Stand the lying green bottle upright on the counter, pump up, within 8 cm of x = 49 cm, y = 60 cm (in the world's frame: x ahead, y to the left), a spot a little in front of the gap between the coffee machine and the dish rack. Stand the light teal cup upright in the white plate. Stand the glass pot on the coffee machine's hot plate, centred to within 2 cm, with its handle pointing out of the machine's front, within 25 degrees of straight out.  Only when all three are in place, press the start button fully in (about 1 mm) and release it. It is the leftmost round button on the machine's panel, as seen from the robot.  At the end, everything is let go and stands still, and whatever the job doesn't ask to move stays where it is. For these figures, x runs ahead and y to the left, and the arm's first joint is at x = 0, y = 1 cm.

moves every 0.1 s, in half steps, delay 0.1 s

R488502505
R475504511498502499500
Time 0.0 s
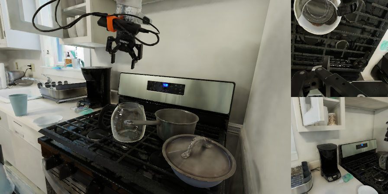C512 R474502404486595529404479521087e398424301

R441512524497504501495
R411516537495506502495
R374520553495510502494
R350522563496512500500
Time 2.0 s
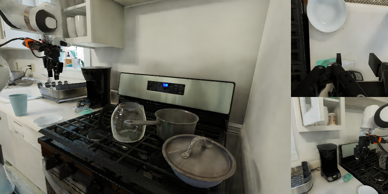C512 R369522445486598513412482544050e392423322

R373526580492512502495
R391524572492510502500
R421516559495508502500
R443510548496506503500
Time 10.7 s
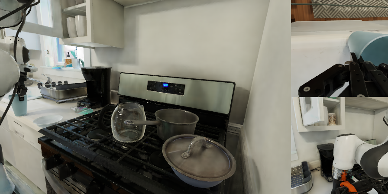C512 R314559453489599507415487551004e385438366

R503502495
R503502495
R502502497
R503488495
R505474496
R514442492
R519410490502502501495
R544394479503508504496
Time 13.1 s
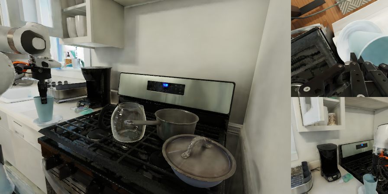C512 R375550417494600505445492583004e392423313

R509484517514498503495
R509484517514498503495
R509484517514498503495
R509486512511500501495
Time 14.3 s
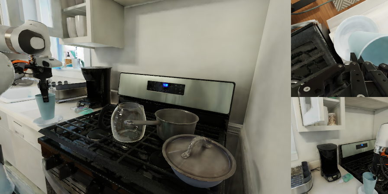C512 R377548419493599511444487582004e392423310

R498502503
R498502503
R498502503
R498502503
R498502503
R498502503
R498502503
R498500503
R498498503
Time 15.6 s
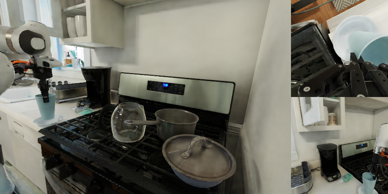C512 R376548419493599511444487582004e392423311

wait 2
R501512498
R503522499
R503536499
R503546499499500502495
R504546497
R505542496
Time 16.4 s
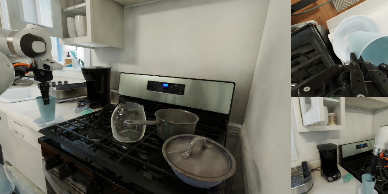C512 R376552420492599510445487582004e392423315

R503536495
R504530493
R504520493
R504512493
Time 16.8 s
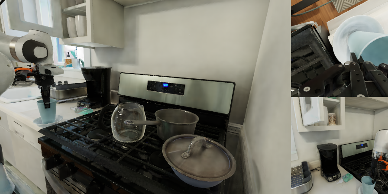C512 R376557420492599510445487583004e392422320

R504506493
R505504491
R505502491
R505502491
R504502493
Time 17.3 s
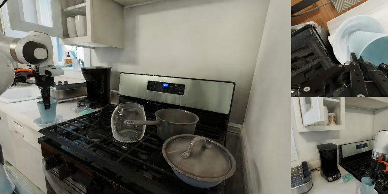C512 R376558420492599510445487583004e393422321

R502502492
R502502492
R502502492
R502500497500498500540
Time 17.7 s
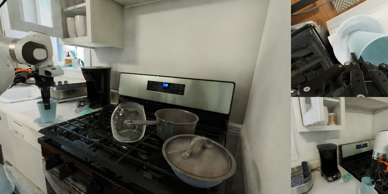C512 R376558420492599511445486582004e392422321

R502500501498498499540
R501500503498500499540
R500498504498500499539
R500484504500500500530
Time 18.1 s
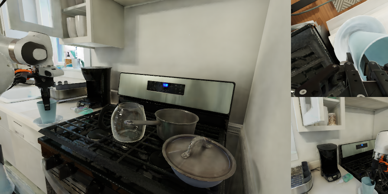C512 R377558420492599511445487582022e392422320

R501470503500500500521
R503440504498502499512
R505414503
R505412528496516495500
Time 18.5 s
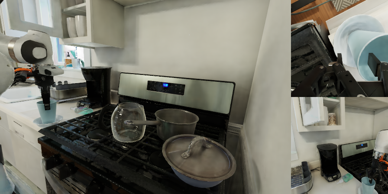C512 R377556420492599511444486582048e392422318

R506420554496526491500
R507448602492548482500
R506474641489564475500
R502502673486576472500
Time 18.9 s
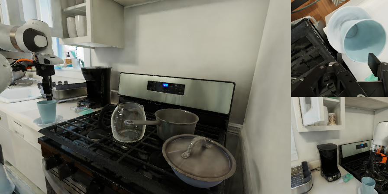C512 R379544428502599513458489590048e391423319

R497522693485582473500
R498544705486584476500
R500558713485586478500
R504572706487582479500
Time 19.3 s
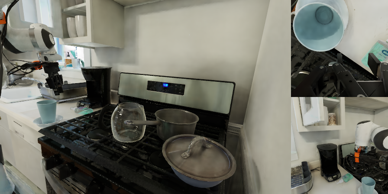C512 R378545448517598506488496599048e394426341

R506584698488580477500
R507582671490568476500
R508576649491560475500
R509558615494546478500
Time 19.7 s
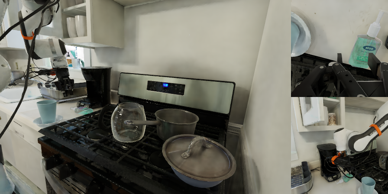C512 R378554471524597493522501597048e399440370

R511540591496536479500
R515524563498524483500
R517512544500516484500
R520506530501510487500
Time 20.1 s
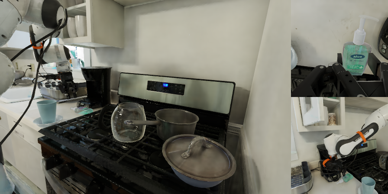C512 R377559481526596487536503593048e396452383

R521504521501508487500
R521504516501508487500
R522506514501508487500
R515508515501506489500
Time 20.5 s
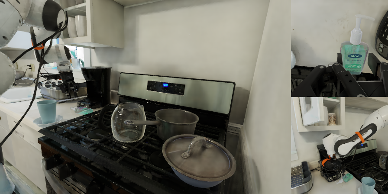C512 R378559482528595486538502592048e396454385

R508506514501504494500
R504504509
R502498505
R502496501
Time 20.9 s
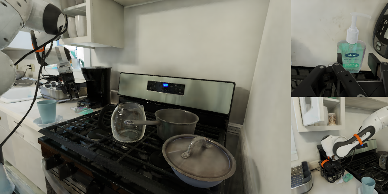C512 R379561484531594486540500592048e394457386

R501494498
R499496497
R500498496
R500498496
R500498496
R500498496
R500498496
R500498496
R500498496
R500498496
R500498496
R500498496
R500498496
R500498496
R500500496
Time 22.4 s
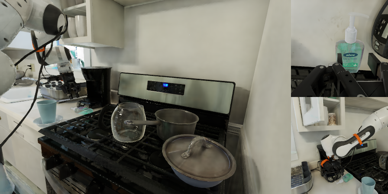C512 R379560485531594486541500591048e394457387

R500500496
hold
hold
hold
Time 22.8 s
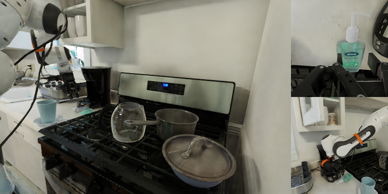C512 R379560484532594486540500591048e394457386

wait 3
R496502503
R496502503
R496514503
R496524503
R495554504
R495580509
R497596510
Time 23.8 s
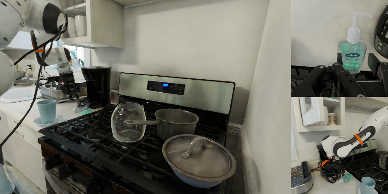C512 R379562483531594486540501592048e395457387

R500604512
R502594513
R505580512
R507560513505502496500
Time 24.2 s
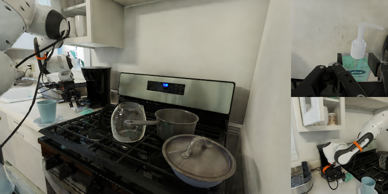C512 R380575483529594484539503592048e395461389

R507546513506502494500
R505530512506502494500
R502520513504502493500
R502514513504502493500
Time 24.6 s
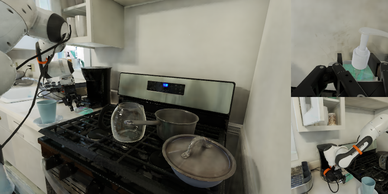C512 R380581482529595484539504592048e395464391

R501512514504502493500
R501512514504502493460
R501512514504502493460
R501512514506502494460
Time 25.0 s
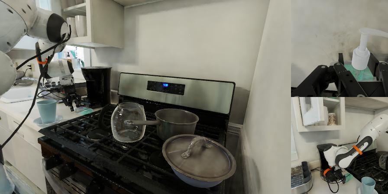C512 R380581482529594484539503592039e395464391

R501510514505502496465
R500508512504502497472
R501508510502500501472
R501506507500500500472
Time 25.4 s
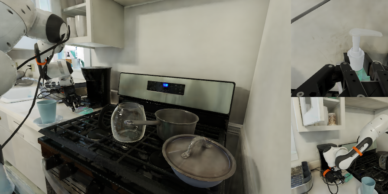C512 R381582483532594486540500592028e394464391

R500506504
R499506502
R500506500
R499506497
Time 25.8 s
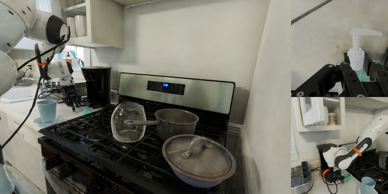C512 R381582485532594486540500592027e394465391

R500506496
R500506496
R500504496
R499490493498500503490
R496476491500500504490
R492438486502500513490
R487400479505500519490
R471362474511498534490
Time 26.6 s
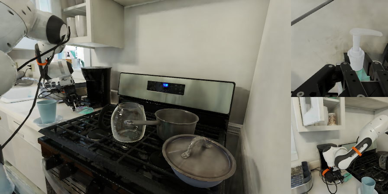C512 R380581486530594488541499591027e394464391

R459336468514496545490
R438342468520494559490
R425358467524494568490
R415382471527494575490
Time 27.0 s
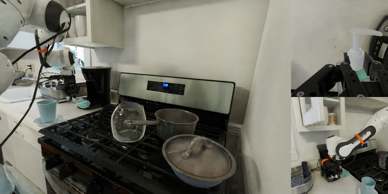C512 R372563489507600497541499591027e399454384

R410400473529494576490
R409414479530494577490
R406420484531494575490
R408432492531496572490
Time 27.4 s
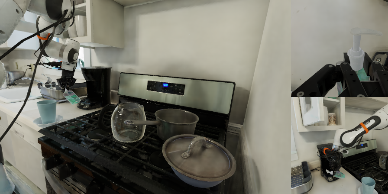C512 R357549492466593512539502592027e408446377

R411444499532496570490
R409462511532496570490
R408478522532496570490
R406488532530496569490
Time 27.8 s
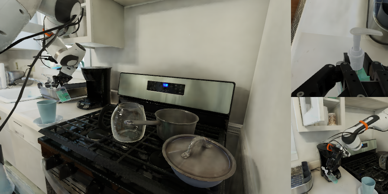C512 R343542495436572525538501593027e418449377

R407490540529498571490
R422500537526498560490
R438504537520500550490
R461504529515500534490
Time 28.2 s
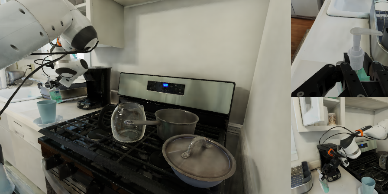C512 R332545499417547531536501593027e430465384

R473500519511500522490
R482482513508500514490
R485466506507500508490
R486456501507500504490
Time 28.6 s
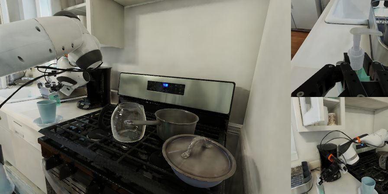C512 R329552502413537533537502593027e435479389

R486454497505498503490
R488456493
R491460492
R493468492
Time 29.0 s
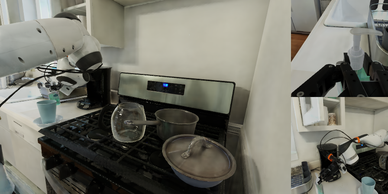C512 R328550503413535534537502593027e435480389

R498478492
R501490489
R502496488
R501502487
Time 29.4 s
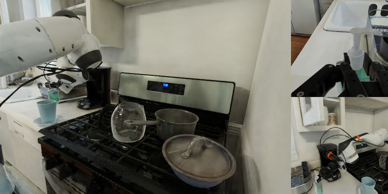C512 R327546504412533535537500593027e435479389

R501506487
R500508491
R503506495
R503504499
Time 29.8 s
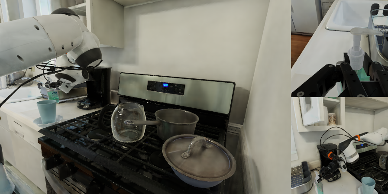C512 R327546502412534534536500593027e435477388

hold
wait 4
R497508501
R497518501503500504490
R497530501503500506490
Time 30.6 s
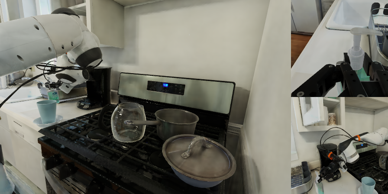C512 R328547502412535533536501593027e435477388

R496542503504500509490
R495542504504502509490
R494538506503502511490
R496528511502502508490
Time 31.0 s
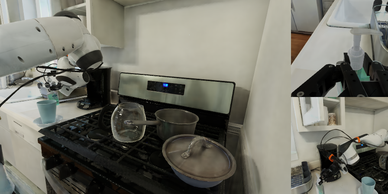C512 R328551500412534533535501594027e436480389

R497522514503502506490
R497512517503504506490
R496506519503504506490
R495506518503504506490
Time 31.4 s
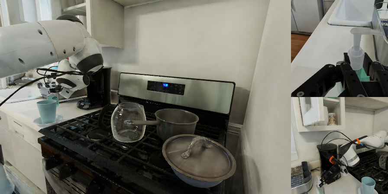C512 R328554500411533532535501594027e436482389

R495506518503504506490
R495506518504502505490
R496506516504502505490
R496506516504502505490
R495506513
R495506509
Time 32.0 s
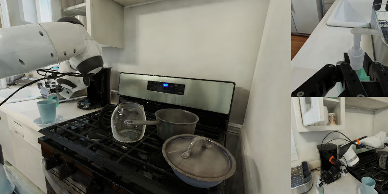C512 R328554501411531533535501594027e437484389

R497506505
R497506501
R499504497
R499504497
